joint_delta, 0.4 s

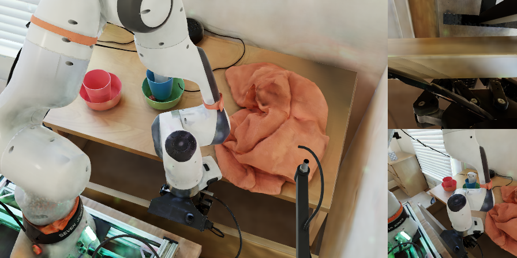R joints -6 44 -17 -142 125 164 -147, 235 -198 -136, 4 -1 -100, -6 100 -2, 54. Camera -303 -469 1059, 54 25 -80, 42 -91 0

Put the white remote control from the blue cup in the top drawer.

R507495495496513494485511
